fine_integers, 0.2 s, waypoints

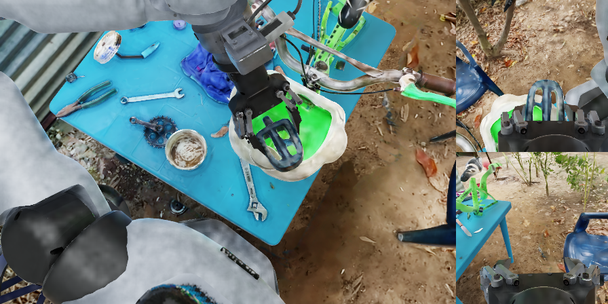R 293 -450 314, 75 32 -58, 38 -93 -2, 90. L 305 60 423, -11 -57 -81, -91 39 -15, 64. Camera 114 22 1036, 20 15 -97, 61 -80 0
29324,-44963,31418,-25789,-4908,-13305,8980,30465,5979,42336,14042,-22439,6254,6398

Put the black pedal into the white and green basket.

29324,-44963,31418,-25789,-4908,-13305,8980,31494,6134,41687,13163,-25161,4452,5234
